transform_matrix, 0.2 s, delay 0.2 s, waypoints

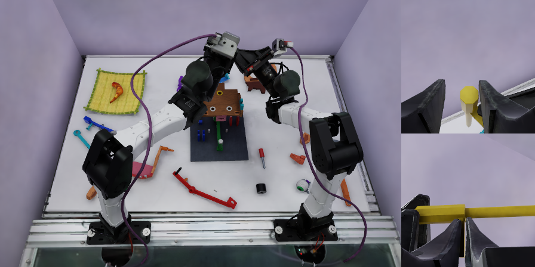R 471 -65 337, 67 61 42, 49 6 -87, 5. L 454 -38 390, 87 -40 28, -36 -91 -19, 32. Camera -164 54 954, 49 -2 -87, -2 -100 1
right matrix: 0.557 0.494 0.668 0.471 -0.787 0.056 0.615 -0.065 0.266 -0.868 0.420 0.337; gripper: 0.005
left matrix: -0.327 -0.360 0.874 0.454 -0.063 -0.914 -0.400 -0.038 0.943 -0.186 0.277 0.390; gripper: 0.032

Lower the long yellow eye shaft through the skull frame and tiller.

right matrix: 0.553 0.499 0.667 0.471 -0.790 0.060 0.610 -0.065 0.264 -0.865 0.427 0.338; gripper: 0.000
left matrix: -0.303 -0.370 0.878 0.462 -0.084 -0.908 -0.411 -0.043 0.949 -0.198 0.244 0.371; gripper: 0.031
